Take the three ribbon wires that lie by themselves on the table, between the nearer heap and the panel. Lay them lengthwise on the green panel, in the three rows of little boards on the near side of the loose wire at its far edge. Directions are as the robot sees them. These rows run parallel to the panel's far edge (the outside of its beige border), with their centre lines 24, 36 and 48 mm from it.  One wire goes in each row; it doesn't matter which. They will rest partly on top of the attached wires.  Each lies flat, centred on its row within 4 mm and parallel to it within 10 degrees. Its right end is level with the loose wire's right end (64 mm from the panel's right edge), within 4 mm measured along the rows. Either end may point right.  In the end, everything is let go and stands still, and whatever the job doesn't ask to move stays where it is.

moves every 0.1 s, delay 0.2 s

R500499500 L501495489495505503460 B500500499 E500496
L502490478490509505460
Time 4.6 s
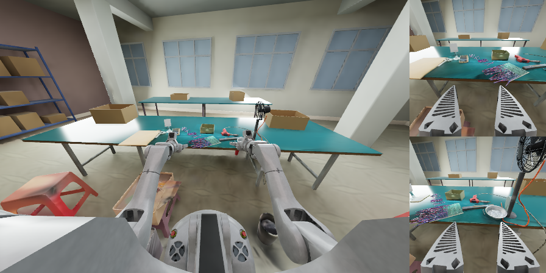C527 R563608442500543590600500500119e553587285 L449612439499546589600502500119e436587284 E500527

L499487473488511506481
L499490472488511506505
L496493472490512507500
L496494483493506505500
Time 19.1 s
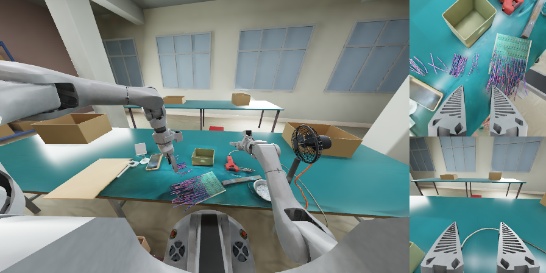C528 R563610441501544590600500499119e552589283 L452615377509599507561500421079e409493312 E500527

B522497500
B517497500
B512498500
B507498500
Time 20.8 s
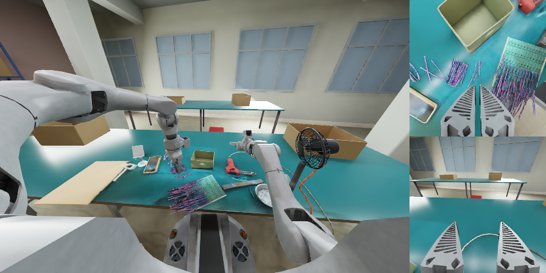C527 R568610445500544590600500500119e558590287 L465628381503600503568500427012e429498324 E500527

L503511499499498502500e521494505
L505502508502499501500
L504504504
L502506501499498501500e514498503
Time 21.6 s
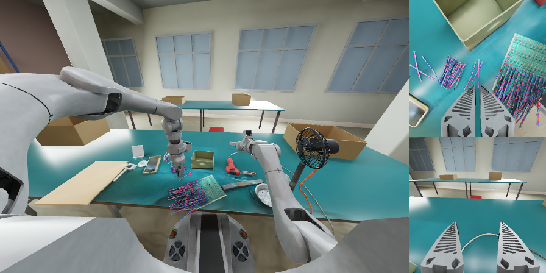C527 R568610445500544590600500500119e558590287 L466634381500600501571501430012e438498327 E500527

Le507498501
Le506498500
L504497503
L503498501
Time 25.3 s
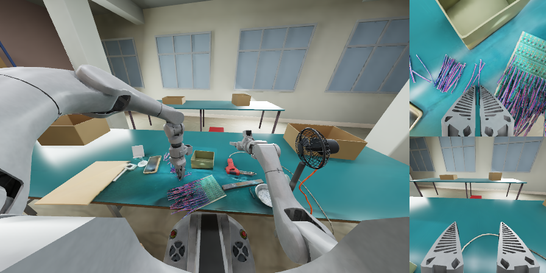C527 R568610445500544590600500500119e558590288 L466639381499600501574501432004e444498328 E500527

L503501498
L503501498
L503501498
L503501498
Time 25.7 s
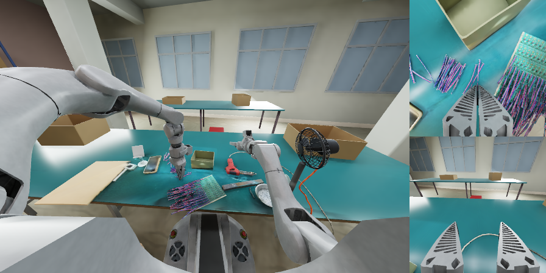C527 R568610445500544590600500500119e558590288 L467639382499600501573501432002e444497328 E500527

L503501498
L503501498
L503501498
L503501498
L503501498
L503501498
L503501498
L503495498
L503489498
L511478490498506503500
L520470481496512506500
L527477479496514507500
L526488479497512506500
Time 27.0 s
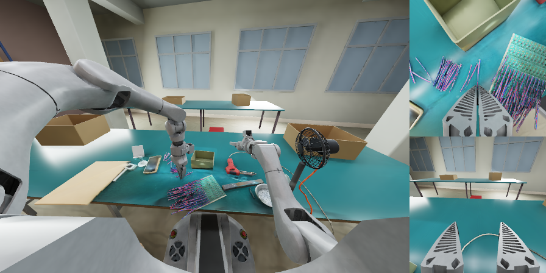C527 R568610445500544590600500500119e558590288 L472632377497600498568500426000e448494327 E500527

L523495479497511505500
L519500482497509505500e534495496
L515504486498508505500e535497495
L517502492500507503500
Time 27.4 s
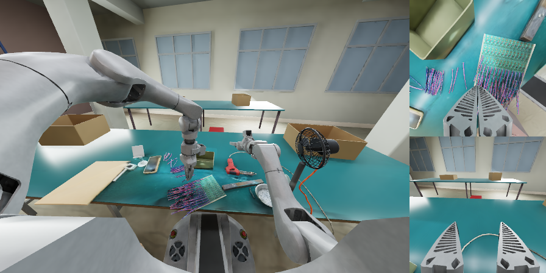C527 R568610445500544590600500500119e558590287 L481630368489599493556501417000e458491326 E500527

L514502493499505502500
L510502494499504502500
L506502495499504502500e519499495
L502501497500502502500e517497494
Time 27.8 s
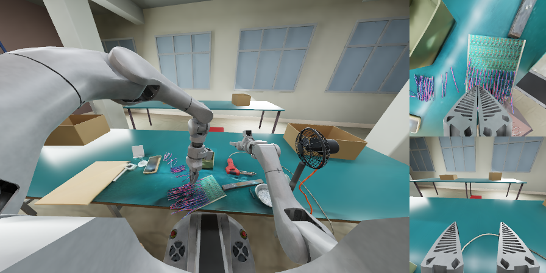C527 R568610445500544590600500500119e558590287 L487632364486599493549501413000e468491324 E500527

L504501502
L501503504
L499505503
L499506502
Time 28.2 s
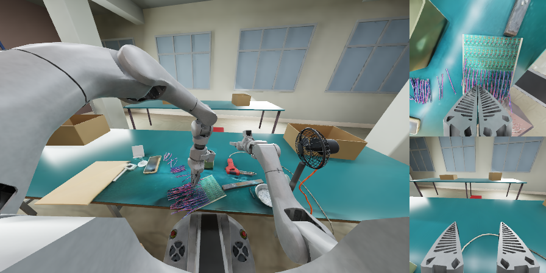C527 R568610445500544590600500500119e558590287 L488633363484599493548501412000e472491324 E500527

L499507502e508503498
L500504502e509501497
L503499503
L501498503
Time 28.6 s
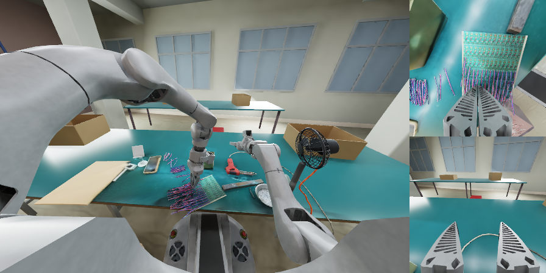C527 R568610445500544590600500500119e558590287 L488636363484598493548501412000e473492324 E500527

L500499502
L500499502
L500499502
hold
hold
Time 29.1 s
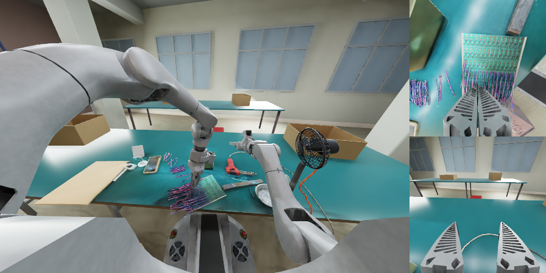C527 R568610445500544590600500500119e558590287 L488635363484599493548502412000e474492323 E500527

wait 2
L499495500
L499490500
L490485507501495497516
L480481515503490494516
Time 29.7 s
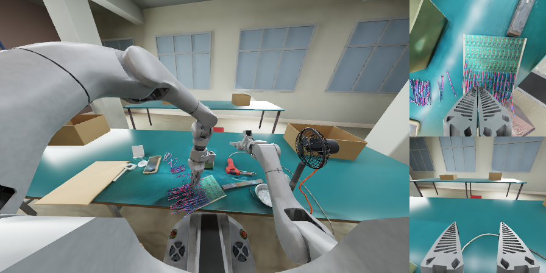C527 R568610445500544590600500500119e558590287 L488633364484599494548502412000e472490323 E500527

L473488523505489494510
L475496522504490494500
L482500515502492495500
L486503512502493496500
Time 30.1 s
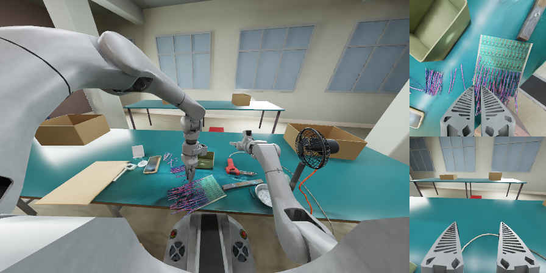C527 R568610445500544590600500500119e558590287 L479629372493600497559502419015e463486323 E500527

L488506511502494497500
L489507509502495497500
L491506507502496497500
L493506504501497498500
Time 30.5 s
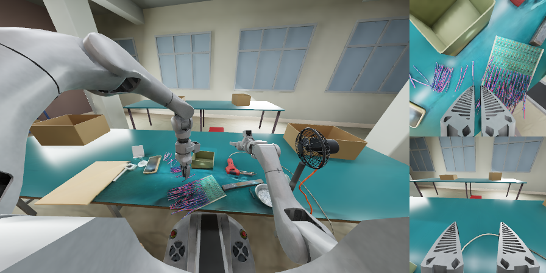C527 R568610445500544590600500500119e558590288 L474630376498600500566501425015e456487324 E500527

L494505503500497499500
L496504502
L498505500
L500506499
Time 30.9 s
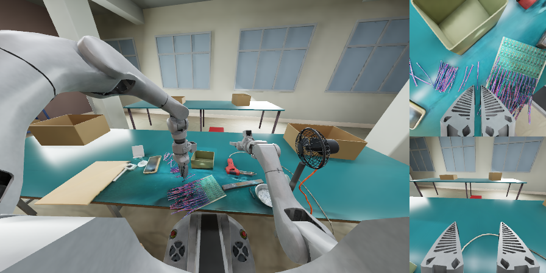C527 R568610445500544590600500500119e558590288 L472632378499600501568501427015e453488325 E500527

L500507499
L500508499e494505502
L499505499e494504501
L495503499
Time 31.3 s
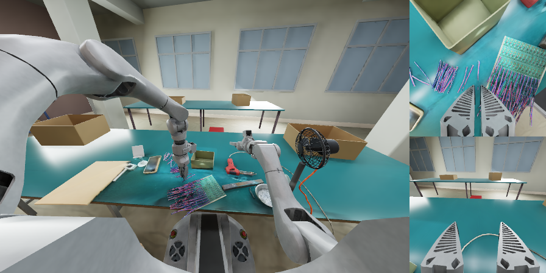C527 R568610445500544590600500500119e558590288 L473634378500600501568500427015e453489325 E500527

L496502500
L497501499
L497501498
L497501499
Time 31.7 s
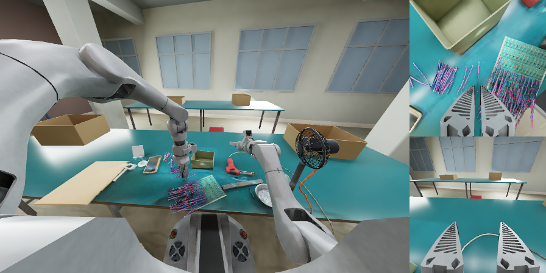C527 R568610445500544590600500500119e558590288 L472634378500600500569500427015e452490326 E500527

L498501499
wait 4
L501504500500500499500
L502507501
L504508502501501499500
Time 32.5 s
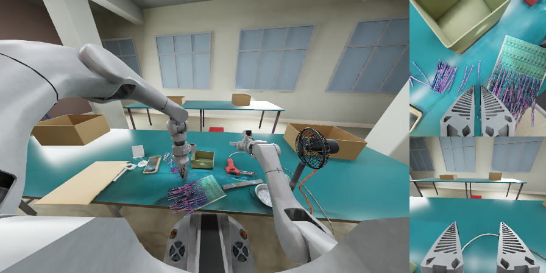C527 R568610445500544590600500500119e558590288 L472635378500600500569500427015e452491326 E500527

L504505503
L503505502
L502506502
L502505503
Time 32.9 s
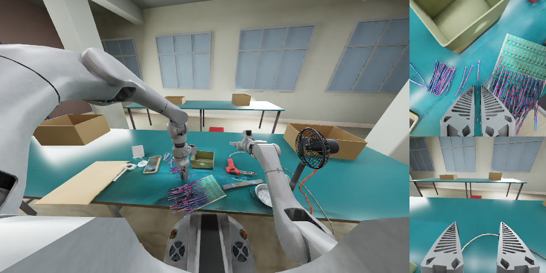C527 R568610445500544590600500500119e558590288 L472637378500600500568500427015e452492326 E500527

L501503504
L501503503
L501502503
L501502503
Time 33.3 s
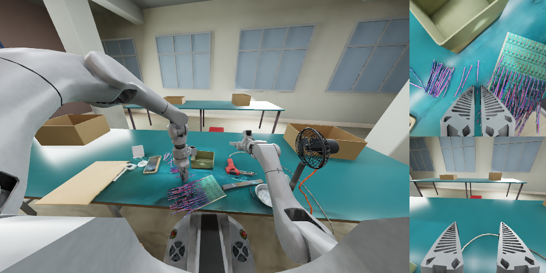C527 R568610445500544590600500500119e558590287 L473639378500600500568500427015e452493327 E500527

L501502503501500500495
L501502503501500500495
L502502502500500499495
L503502501500500499495
L503501500500500499495
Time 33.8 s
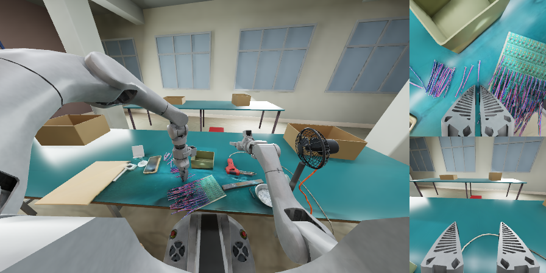C527 R568610445500543590600500500119e558590288 L472639379500600501568501427008e452493327 E500527

L504501499
L504501499
L504501499
L504501499
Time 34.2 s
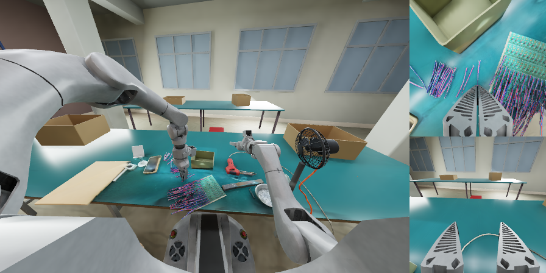C527 R568610445500543590600500500119e558590288 L472639379500600501568501427000e452493327 E500527

L504501499
L504501499
L504501499
L504501499
L504501499
L504501499
L504501499
L504501499
L504495499
L504489499
L511478493498505502500
L519471485496510505500
L525478481496512506500
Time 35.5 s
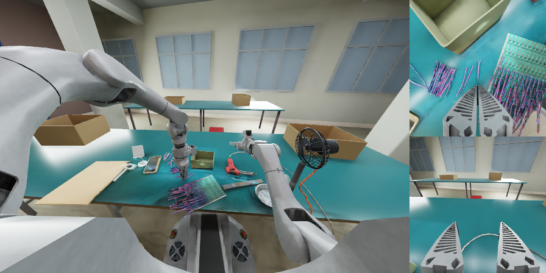C527 R568610445500543590600500500119e558590288 L473635377499600500567500425000e454491326 E500527

L525489480497511506500
L520496483497508505500
L516501486497507504500
L514505489498507503500
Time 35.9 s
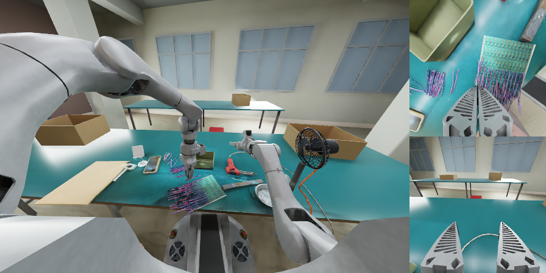C527 R568610445500543590600500500119e558590288 L482630370491599495555501416000e464488324 E500527

L514506489498506503500
L511505491498504503500
L509504493499503502500
L507503495499503501500
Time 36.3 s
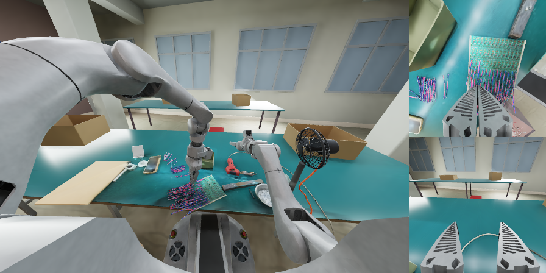C527 R568610445500543590600500500119e558590288 L487631366486599494548501412000e470490323 E500527

L504504497
L502505498
L501506500
L501507502e507503499
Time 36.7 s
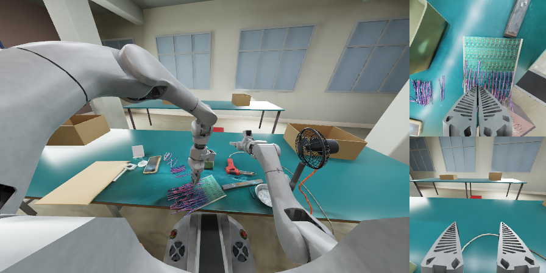C527 R568610445500543590600500500119e558590288 L488633364485599493546501411000e473491323 E500527

L502507502e508503498
L506503501
L504500501
L503500501
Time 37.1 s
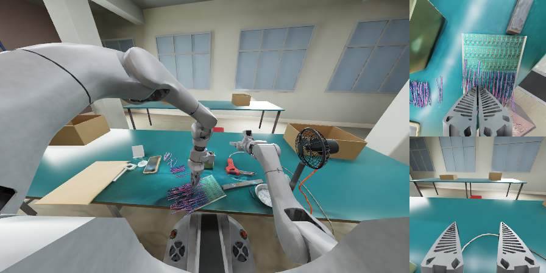C527 R568610445500543590600500500119e558590288 L488635364484598493546501411000e475492323 E500527

L503500501
L503500501
L503500501
L503500500
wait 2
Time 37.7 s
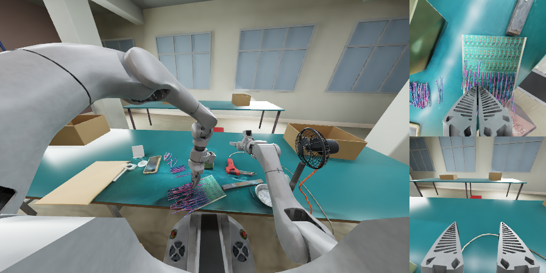C527 R568610445500543590600500500119e558590288 L489635364485599493546501411000e475492323 E500527

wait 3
L500500500500500500509
L500500500500500500509
L500500500500500500506
hold
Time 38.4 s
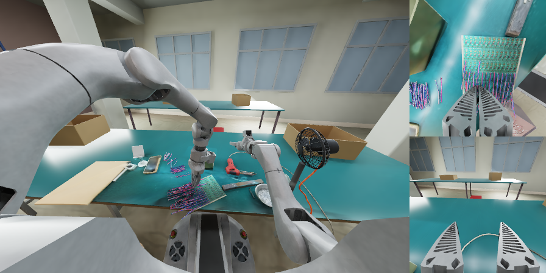C527 R568610445500543590600500500119e558590288 L489635364485599493546501411007e475492323 E500527

hold
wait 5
L500495500
L500490500
L494486511501499498506
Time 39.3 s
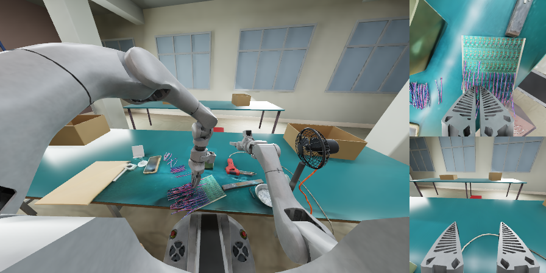C527 R568610445500543590600500500119e558590288 L489635365485599493546501411008e474491323 E500527

L486484522502498496506
L487488521502498497500
L488494522501498497500
L485497530502498496500
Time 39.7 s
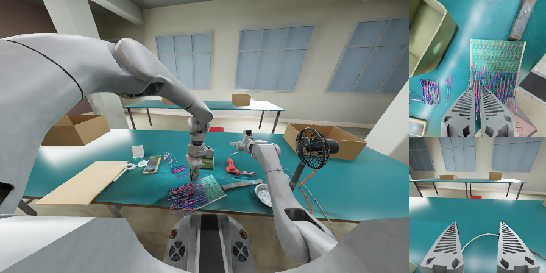C527 R568610445500543590600500500119e558590288 L486629370489599495548501412013e471489323 E500527

L487499525502498497500
L487501524502498497500
L486503527502498496500
L486503524502499497500
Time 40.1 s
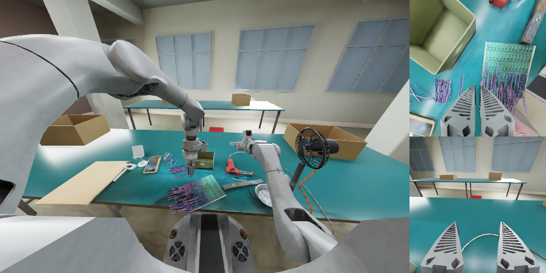C527 R568610445500543590600500500119e558590288 L481628381493600497550501413013e467490324 E500527

L489506519501499497500
L491507516501499497500
L491507513
L493506510501499499500
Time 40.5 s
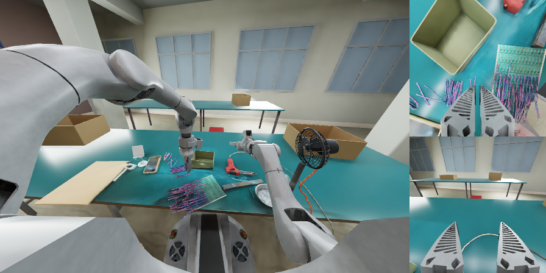C527 R568610445500543590600500500119e558590288 L477630389498600500551501414013e465494326 E500527

L494505509e493509504
L494505508500499499500
L493505503
L495506501
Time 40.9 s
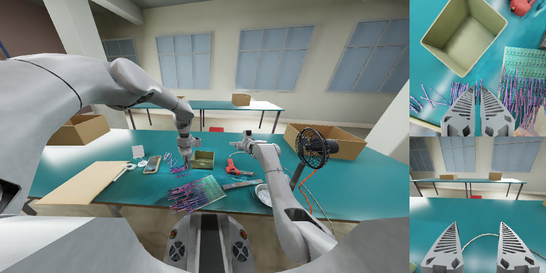C527 R568610445500543590600500500119e558590288 L475631394500600501552501414013e463497327 E500527

L497507500
L498508499
L498507500
L498505501
